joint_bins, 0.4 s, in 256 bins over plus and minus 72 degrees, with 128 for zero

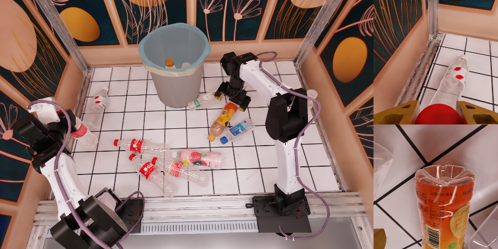R joints 21 128 114 -74 0 53, 415 -158 93, 2 1 -100, -56 -83 -2, 87. L joints 41 56 39 -7 25 9, 296 469 240, 90 23 -38, 26 -97 2, 27. Camera -107 26 855, 49 1 -87, -2 -100 -2

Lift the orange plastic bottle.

128 127 127 129 128 128 226 128 128 128 128 129 128 45
